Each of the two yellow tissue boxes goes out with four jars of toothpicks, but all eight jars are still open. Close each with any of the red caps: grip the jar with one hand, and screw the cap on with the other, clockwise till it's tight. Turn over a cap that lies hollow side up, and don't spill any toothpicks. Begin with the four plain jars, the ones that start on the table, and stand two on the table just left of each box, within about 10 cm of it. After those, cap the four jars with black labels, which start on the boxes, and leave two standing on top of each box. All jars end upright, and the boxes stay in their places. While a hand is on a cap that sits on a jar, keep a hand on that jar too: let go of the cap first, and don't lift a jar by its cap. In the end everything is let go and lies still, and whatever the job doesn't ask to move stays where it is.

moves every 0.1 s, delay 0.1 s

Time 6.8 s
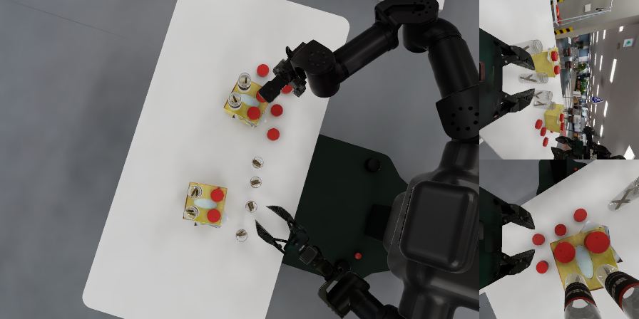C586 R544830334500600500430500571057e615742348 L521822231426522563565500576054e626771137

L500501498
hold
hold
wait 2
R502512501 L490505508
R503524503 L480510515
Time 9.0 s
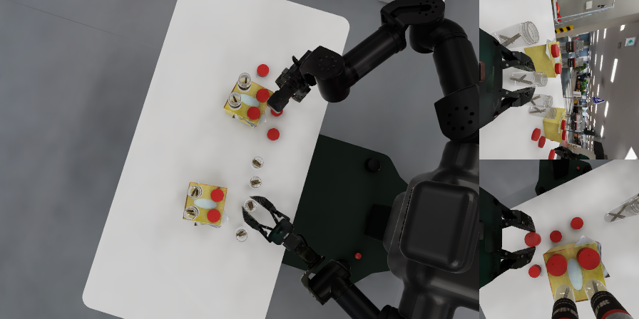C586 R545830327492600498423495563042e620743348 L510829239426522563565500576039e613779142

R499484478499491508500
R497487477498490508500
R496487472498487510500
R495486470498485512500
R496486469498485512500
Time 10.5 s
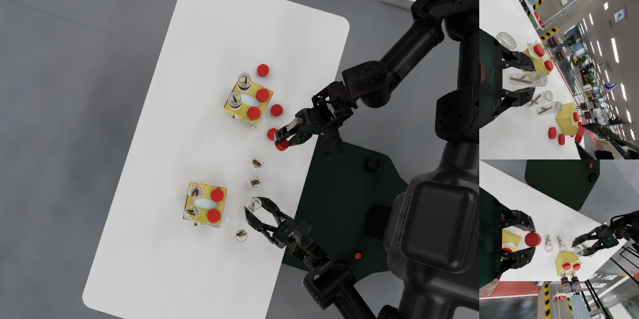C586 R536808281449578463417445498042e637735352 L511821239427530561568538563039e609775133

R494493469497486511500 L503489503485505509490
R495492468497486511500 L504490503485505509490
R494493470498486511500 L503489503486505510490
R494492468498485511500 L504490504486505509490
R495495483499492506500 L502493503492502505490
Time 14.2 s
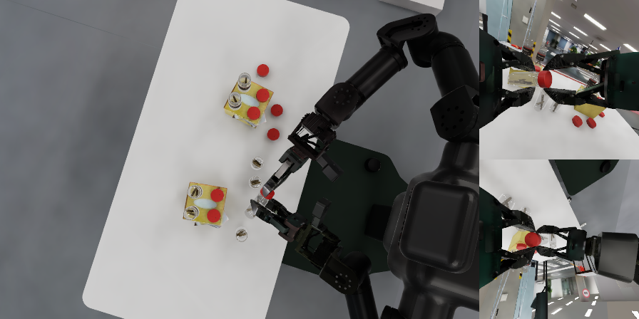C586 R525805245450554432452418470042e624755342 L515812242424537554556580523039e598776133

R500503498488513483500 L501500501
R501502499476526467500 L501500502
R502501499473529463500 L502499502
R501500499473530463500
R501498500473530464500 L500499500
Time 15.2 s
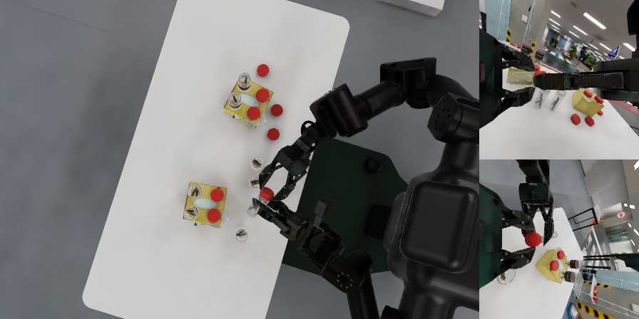C586 R525807244450556434436528571042e629777317 L517812243425538554556579523039e599776133

R498497501483518480500
R497496501494505496500
hold
hold
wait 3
R501499501500500500514
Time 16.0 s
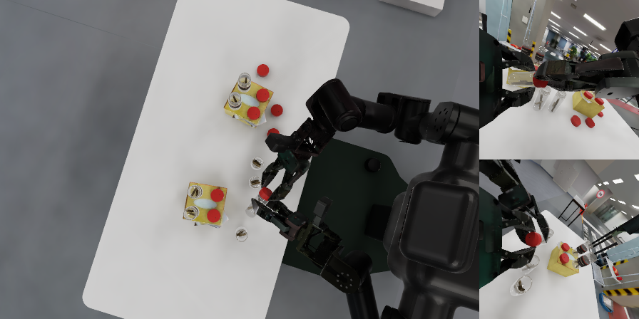C586 R525806244450555433462556574042e627785298 L516811243424537554556580523039e599776133

R501499501500500500514
R501500500512487516511
R501500499523474531500e513463595
R510507498530468534500e505454588
R510507496529468535500
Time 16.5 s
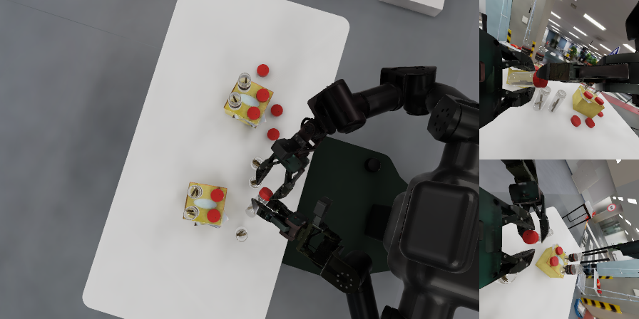C586 R523804245448553433433523570055e629776318 L516811243425537554556580523039e599776133

R509507496528469535500
R508508497528470534500
R506507499528471534500
R504506500528471534500
R503506500516483518482
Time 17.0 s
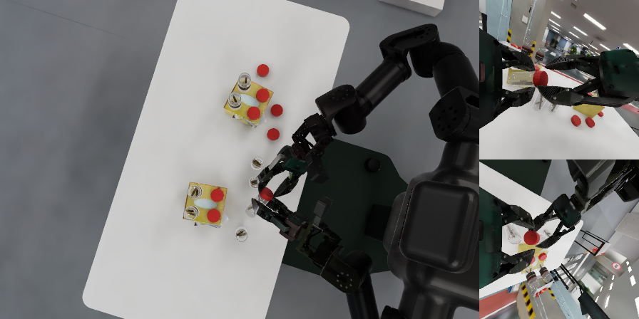C586 R524804244449553432420442514055e628760338 L516812243425538554556580523039e599776133

R501506501504496503482
R500503500500500500487
R500501500500500500495
hold
hold
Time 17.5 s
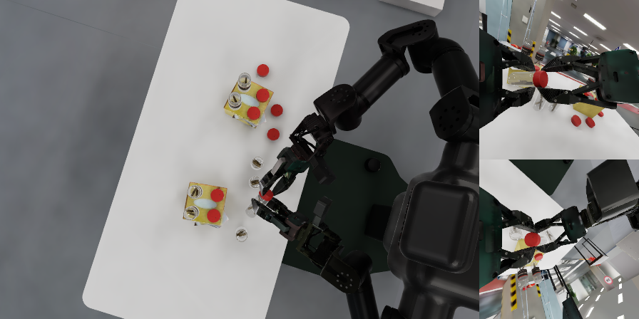C586 R525806244451554432425434502041e626758339 L516812243425538554556580523039e599776133

hold
R500501500500501500507
R500501500494508491500
R500500500487514483500
R500499500492509489500
R500499500498502497500
hold
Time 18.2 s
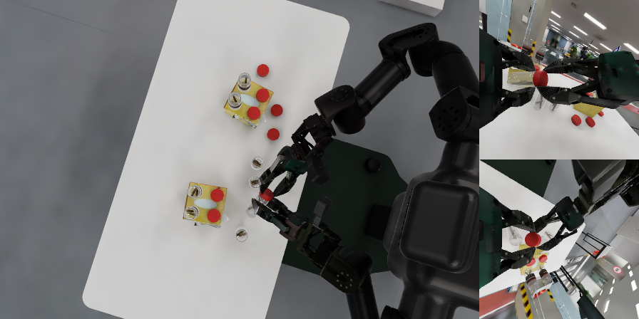C586 R525806244450555433417447518042e627760338 L516812243425538554556580523039e599776133

hold
hold
hold
R500499500500500500521
R501499500500500500521
R501499501500500500516
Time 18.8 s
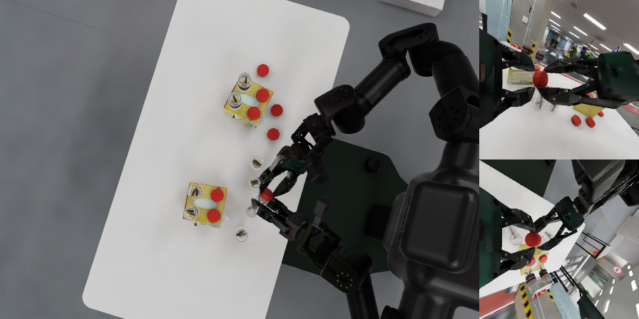C586 R525806244450555433417447518051e627760338 L516812243425538554556580523039e598776133

R502498502500500500507
R502498502 L494502494
L487503488501501498490
L478495484504501496490
L473485483506501495490
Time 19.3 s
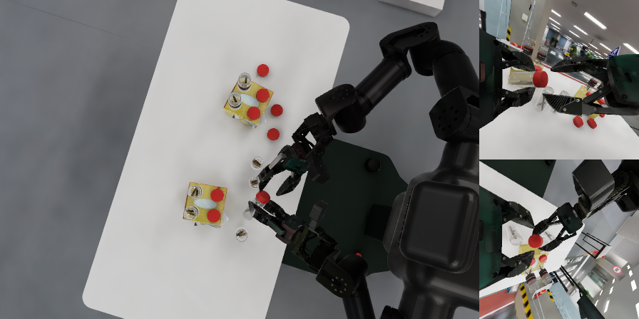C586 R525805244450555432417447518062e627760338 L513812240426538555558578524039e597774130

L473481484506501495490
L473480486506502494490
L472478487507502494490
L470476485507501495490
L480484489504501496490
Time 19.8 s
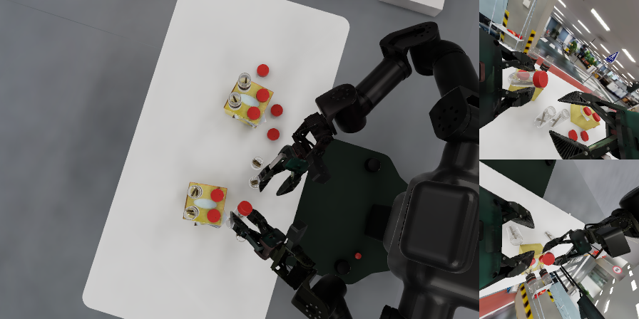C586 R525805244450555433417447518063e627760338 L500803233433539563568567530039e592769123

L480484489504501496490
L477481490507502494490
L469477485507501495490
L478485488504500497490
L476492488506501494490
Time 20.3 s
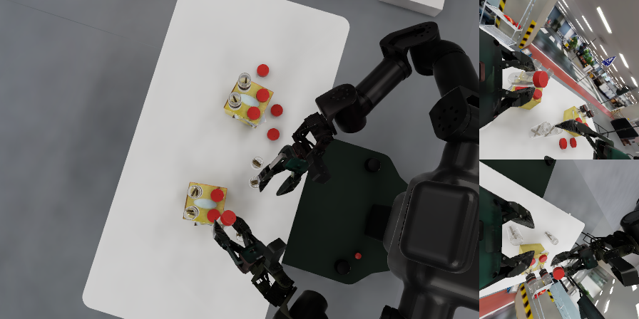C586 R525805244450555433417447518063e627760338 L489794228439539569575557534039e588767121

L473498488511504490490
L467509483512502490490
L473523485511502489490
L477529488511502488490
L477529488511502489490
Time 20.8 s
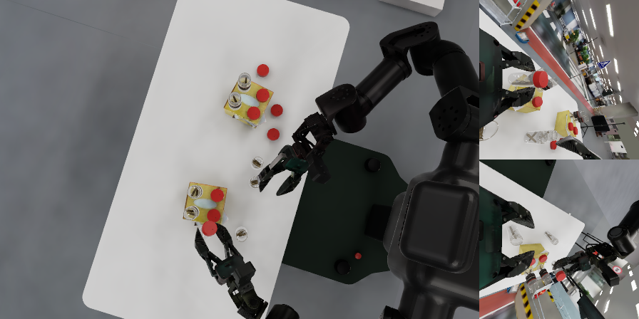C586 R525805244450555433417447518063e627760338 L477798223450535580585536538039e582769125

L479529490511503489490
L478530490511503488490
L477528490512502488490
L477528490512502489490
L483530492509502492490
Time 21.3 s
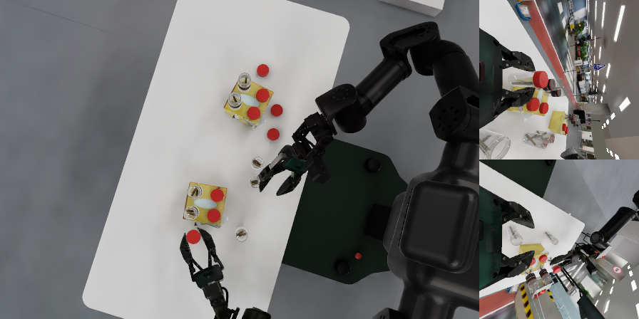C586 R525805244450555433417447518063e627760338 L467812218462526589593509537039e572774136

L487531495506501494490
L493530498503500496490
L496527500
L499520501
L500513501
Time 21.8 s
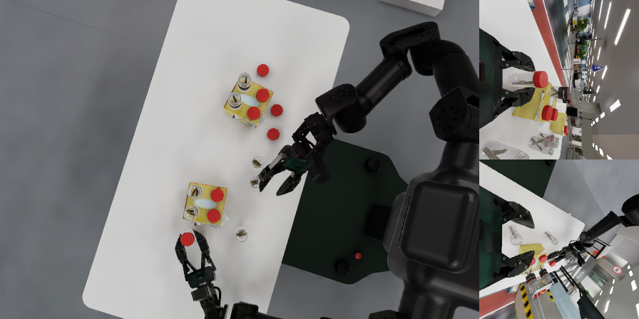C586 R525805244450555433417447518063e627760338 L463826216465522591593500536039e562775149

L500505501
L501502501
L501501501500500500515
L502501500500500500515
L502491499500500500513
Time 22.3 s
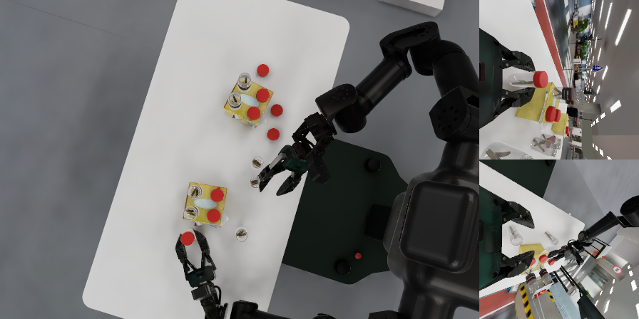C586 R525805244450555433417447518063e627760338 L463828216465522591593500536044e561775150

L502482498500500500506
L502472497
L503468498
L510473503
L517479507500500500500
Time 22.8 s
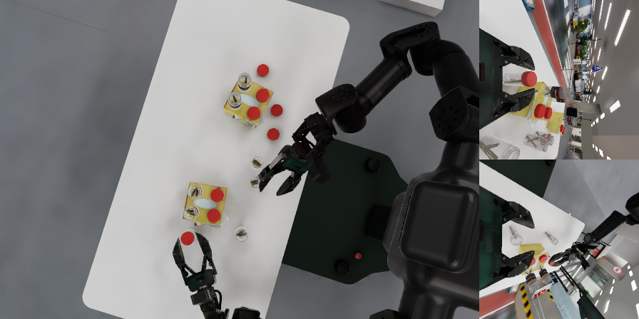C586 R525805244450555433417447518063e628759339 L464817215465522591593500536053e567775142

R504496507 L526489512499500499500
R508492514501499500500 L530492516499499499500e529504490
R508492523506496499494 L532494518499499499500e530505492
R507494527510493498494 L532494518499499499500
R502494531513492498495 L531494517
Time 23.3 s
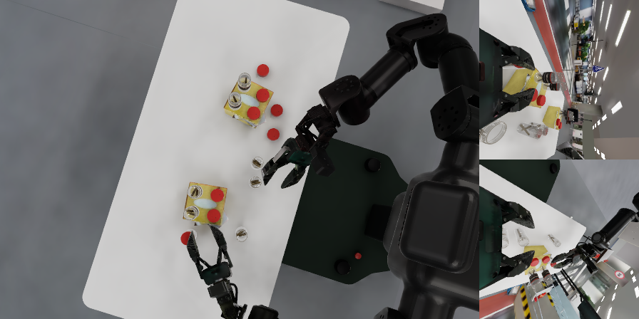C586 R529804251455560434415448512060e629754342 L476811222463524590592500538053e579775135

R501497532515490497500 L532494517499500499500
R499502531516490497500 L531495516498499499500
R499508530516490496500 L532494517
R501515526516490496500 L531496517499500499500
R500519525515490497500 L531498517499499499500
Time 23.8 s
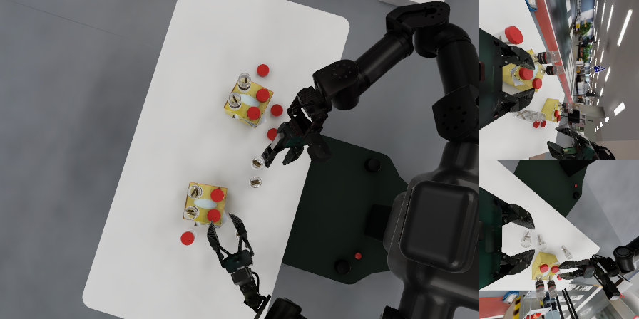C586 R531805267471579446412456482057e624747346 L491808230461526588592501540053e590775131

R502522522515490496500 L531505517499499499500
R500523524516490495500 L530513517499500498500
R501522522515489495500 L528519516499499498500
R501522523515490496500 L527519516499499498500
R501522523515490496500 L529520516499499498500
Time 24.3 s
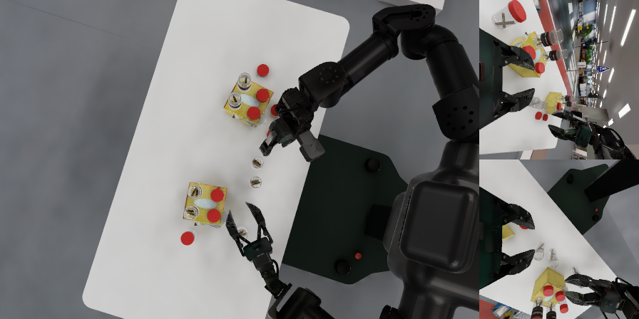C586 R532817280486594467416472454057e615748345 L505813238459529586590501543053e599775131

R501521521514491496500 L526518515
R500513514509495497500e491506494 L518512511
R501511511507495497500 L514511508499500499500
R501512512508494498500 L513512507
R500511512508495498500 L515511508
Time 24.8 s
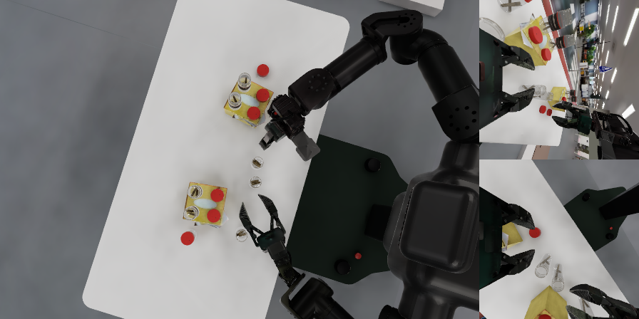C586 R533825289495599485422487439057e609749342 L514820244458531585590501544053e604776133

R501509508506496498500 L512510506500499499500
R500506505504497499500 L508507504
R501505505503498499500 L507506504
R500505506504498499500 L506505504
R500505506504497499500 L507506504499500499500
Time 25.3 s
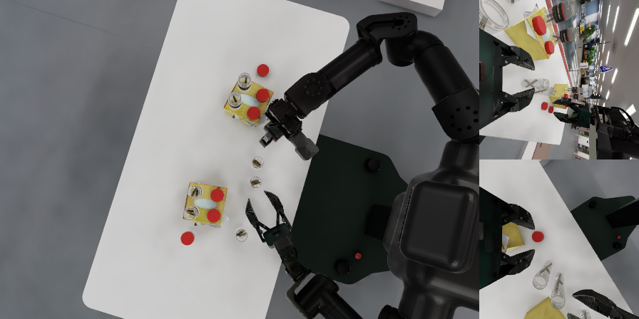C586 R533828292498600494425495434057e607750341 L518823246458531585590501544053e607776135

R500505504503497499500 L507506503
R500505506504498499500 L507505504
R500504504503498499500 L507504504
R500503501 L504503502
L502503501
